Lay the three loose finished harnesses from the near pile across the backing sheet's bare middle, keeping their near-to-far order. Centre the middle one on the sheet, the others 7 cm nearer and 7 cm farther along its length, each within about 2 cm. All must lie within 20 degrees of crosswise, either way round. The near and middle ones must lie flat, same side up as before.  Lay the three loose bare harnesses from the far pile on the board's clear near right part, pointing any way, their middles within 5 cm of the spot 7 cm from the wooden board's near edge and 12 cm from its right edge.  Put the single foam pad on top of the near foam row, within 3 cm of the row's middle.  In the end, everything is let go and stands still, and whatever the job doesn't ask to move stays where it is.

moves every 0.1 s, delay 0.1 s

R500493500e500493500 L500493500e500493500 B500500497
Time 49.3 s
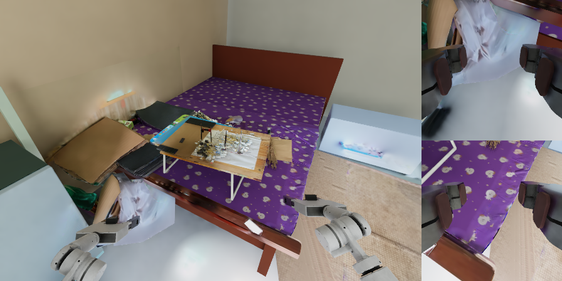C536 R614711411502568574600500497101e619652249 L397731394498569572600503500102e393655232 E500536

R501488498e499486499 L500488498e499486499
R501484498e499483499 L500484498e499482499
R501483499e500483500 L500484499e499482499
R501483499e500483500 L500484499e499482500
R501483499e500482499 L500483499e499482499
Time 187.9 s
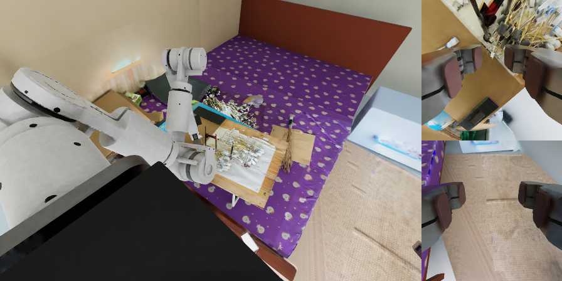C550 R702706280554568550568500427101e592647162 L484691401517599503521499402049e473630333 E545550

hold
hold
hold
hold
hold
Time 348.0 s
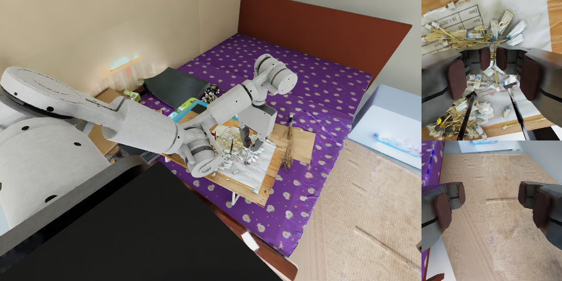C550 R705698279553568550568500427101e596644162 L550690397505600504569500427022e485613346 E545550

hold
hold
hold
hold
hold
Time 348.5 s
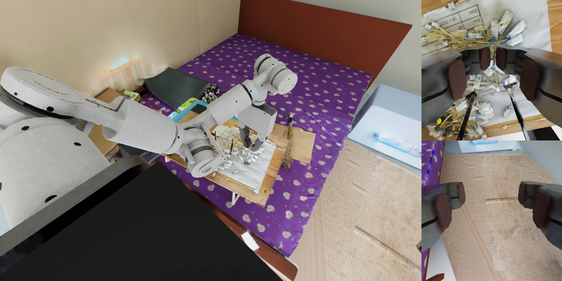C550 R705698279553568550568500427101e596644162 L550690397505600504569500427022e485613346 E545550

hold
hold
hold
hold
hold
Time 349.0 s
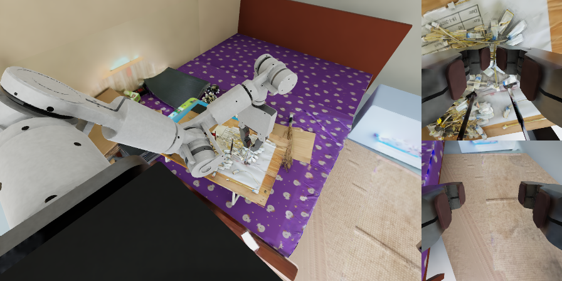C550 R705698279553568550568500427101e596644162 L550690397505600504569500427023e485613346 E545550

hold
hold
hold
hold
hold
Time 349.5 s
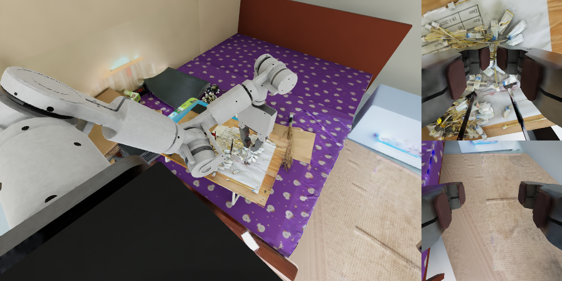C550 R705698279553568550568500427101e596644162 L550690397505600504569500427023e485613346 E545550

hold
hold
hold
hold
hold
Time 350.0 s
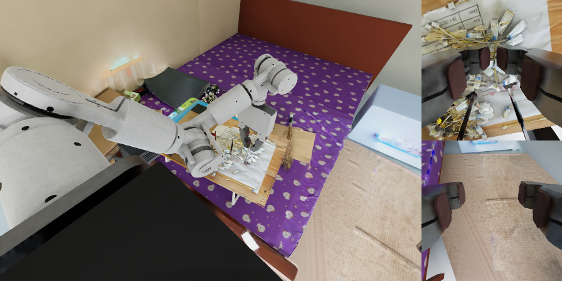C550 R705698279553568550568500427101e596644162 L550690397505600504569500427023e485613346 E545550

hold
hold
hold
L500501500
L501501499
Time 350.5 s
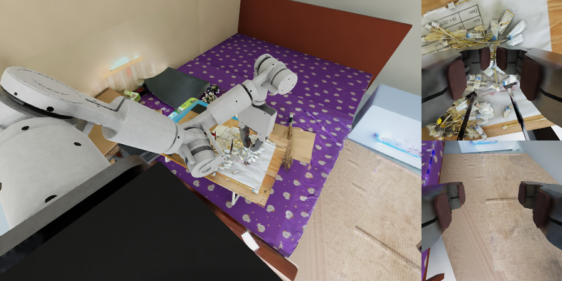C550 R705698279553568550568500427101e596644162 L550690397505600504569500427022e485613346 E545550

L501501499
L500502499e494500509
L500502499e492500510
L499502502
L500502501
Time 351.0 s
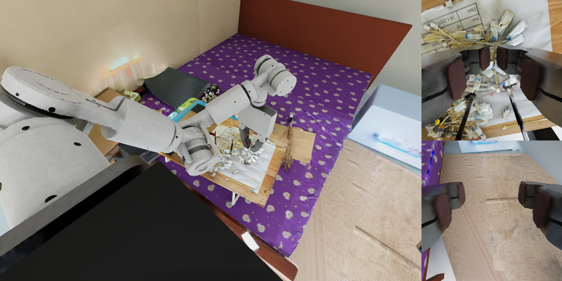C550 R705698279553568550568500427101e596644162 L550691397505600504569500427023e483613348 E545550

hold
L500502500
L500502500e494499508
L500500500
L500500500
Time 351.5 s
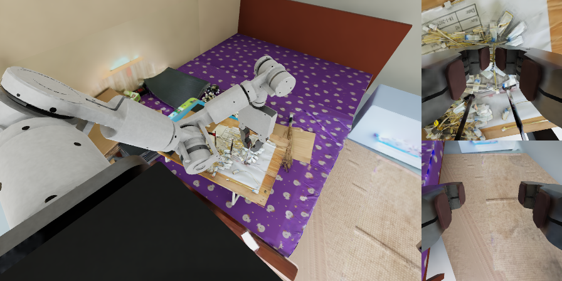C550 R705698279553568550568500427101e596644162 L551691397506600504569499427022e482613349 E545550

L501499499
hold
L500500500500500500495
L500501500500500500495
hold
hold
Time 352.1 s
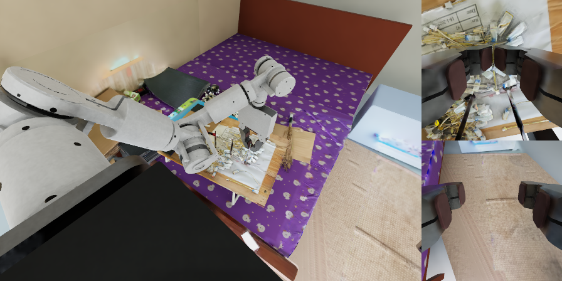C550 R705698279553568550568500427101e596644162 L551691397506600505569500427017e481613350 E545550

L500501500500500500496
hold
L500501500500500500505e495500506
Le495500506
L498500502
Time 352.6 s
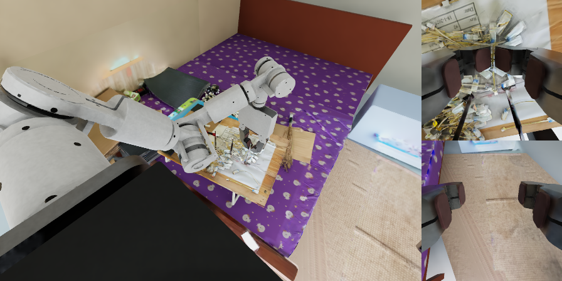C550 R705698279553568550568500427101e596644162 L551692396505600504569499427011e481613351 E545550

hold
hold
hold
hold
hold
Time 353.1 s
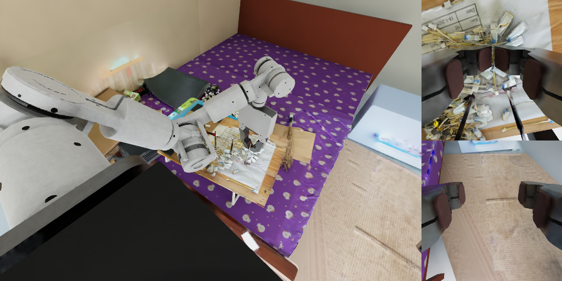C550 R705698279553568550568500427101e596644162 L551692397506600505569500427013e481613351 E545550

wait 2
L500499500
L501497500
L501495500
L500494500
L500492500
L500490500e498495508
L501489501e498494509
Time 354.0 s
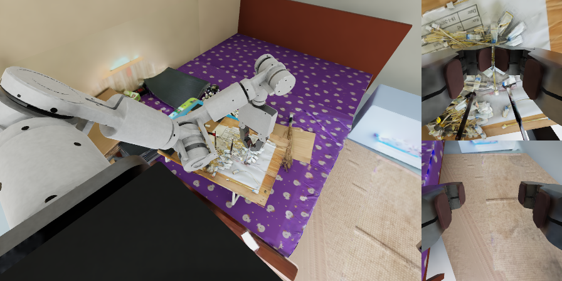C550 R705698279553568550568500427101e596644162 L551689396505600504569499427013e481612352 E545550

L500490502
L500494501
hold
hold
hold
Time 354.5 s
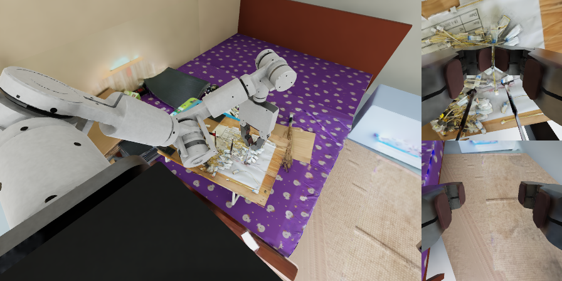C550 R705698279553568550568500427101e596644162 L551686397506600504569499427013e481610354 E545550

L500486498499505500500
L500473496498510500500
L500457497498514500500
L499447495498518500500
L499446491498521500500
L499447487497523500500
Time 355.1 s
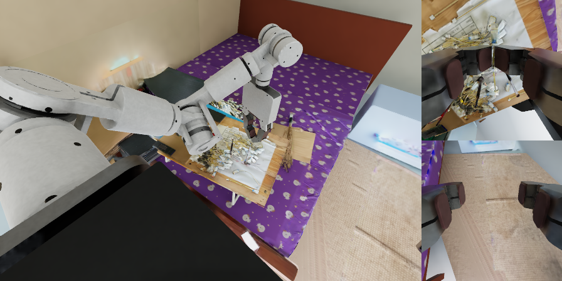C550 R705698279553568550568500427101e596644162 L550667393505600499548497412013e484600359 E545550

L496455474497525500500
L494464464497525500500
L494481455497525500500
L492496449497525500500
L492515452497525501500
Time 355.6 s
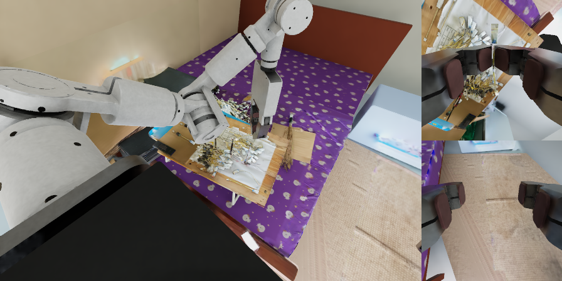C550 R705698279553568550568500427101e596644162 L547648376502600491503491400013e488593361 E545550

L491530456496524501500
L494541466496522501500e485525497
L495550476497520501500e482523500
L493553484498517501500
L494554485498516501500
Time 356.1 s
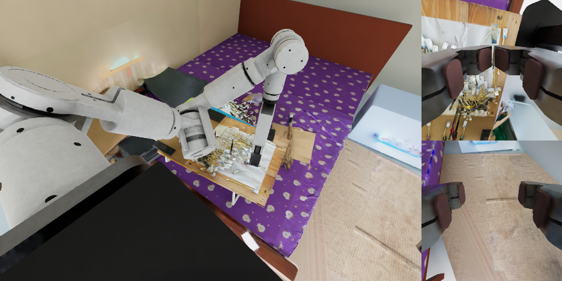C550 R705698279553568550568500427101e596644162 L544667356496599485461485409013e484604357 E545550

L495543490498513501500
L496534494499509501500
L498525497500504501500
L499518499
L499519499
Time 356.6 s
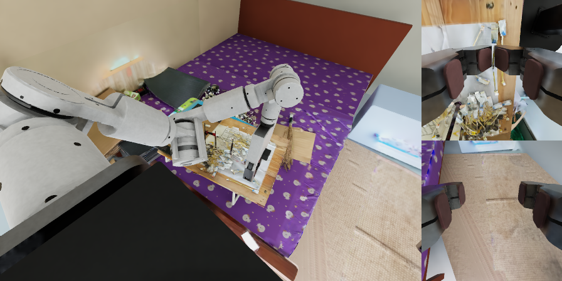C550 R705698279553568550568500427101e596644162 L543686352493598484447483417013e479611356 E545550

L499518499
L499510499
L499503500
hold
hold
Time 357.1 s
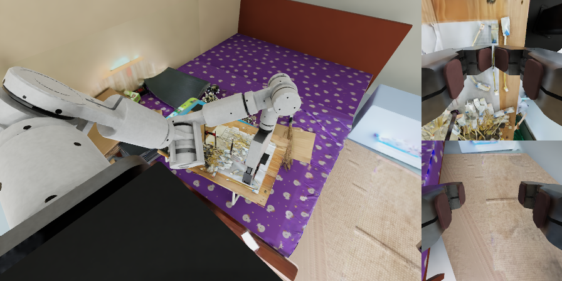C550 R705698279553568550568500427101e596644162 L543692352492598484447482417013e477613355 E545550

L500501500500500500507
L500502500500500500507
L499500500499500500509
L499498500500500500510
L500492500500500500513
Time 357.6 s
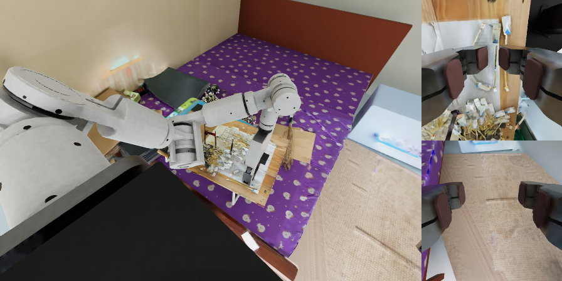C550 R705698279553568550568500427101e596644162 L542692352492598484447482417027e477613355 E545550

L501486500500500500512
L501478500501500498510
L500472499502500496508
L500460498503499494515
L500450497504499493515
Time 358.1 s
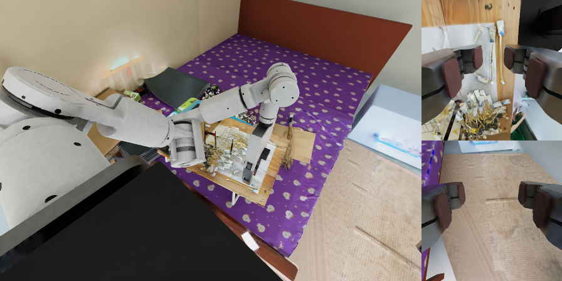C550 R705698279553568550568500427101e596644162 L542681352496599486446486417051e478612355 E545550

L500447497505499493517
L501446497505499492513
L502457497503500493511
L501468499502500495506
L501483499
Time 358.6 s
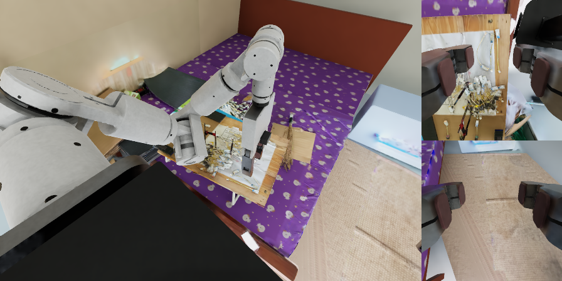C550 R705698279553568550568500427101e596644162 L541658351507600493447498415079e481609356 E545550

L501496500
hold
hold
hold
hold
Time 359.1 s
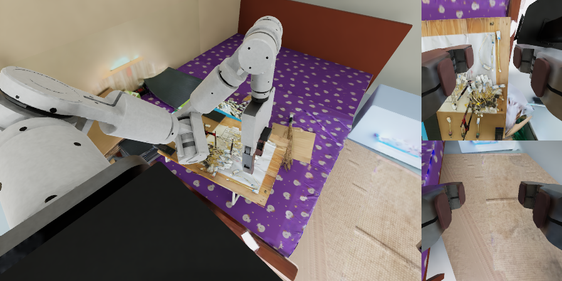C550 R705698279553568550568500427101e596644162 L541653351509599494447500415080e482608356 E545550

hold
hold
hold
hold
hold
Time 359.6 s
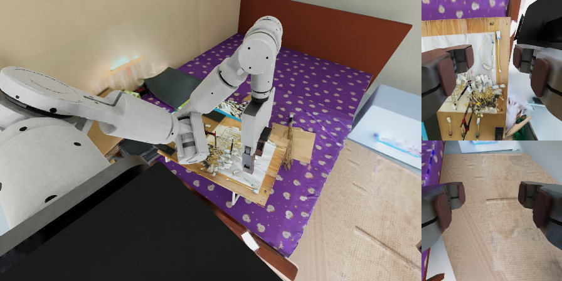C550 R705698279553568550568500427101e596644162 L541653351509599494447500415080e482608356 E545550

hold
hold
hold
hold
hold
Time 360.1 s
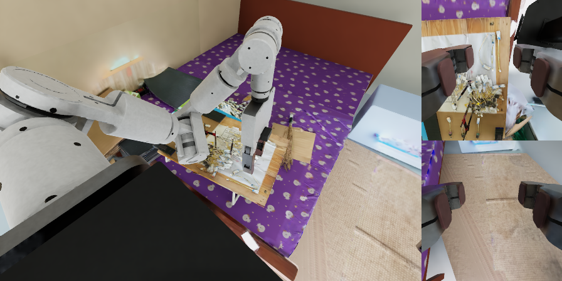C550 R705698279553568550568500427101e596644162 L541653351509599494447500415080e482608356 E545550

done
